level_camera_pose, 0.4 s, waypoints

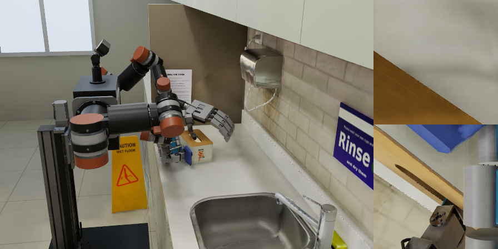R -9 783 1764, 95 0 33, 33 1 -95, 0, tips -98 -79 125, -88 -94 123, -50 -87 90, -26 -103 88. L 95 731 1845, 13 92 38, 99 -12 -4, 142, tips -103 39 146, -158 206 126, -126 219 128, -95 235 127. Camera 840, 0 34 94, 100 0 0
R498696691595500533533501405000t500500500i500500500m500500500r500500500 L524683711513592538599488496142t500500500i500500500m500500500r500500500

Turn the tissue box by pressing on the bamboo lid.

R499696691595500533533501405000t501500500i500501499 L524683711513592538599488495144
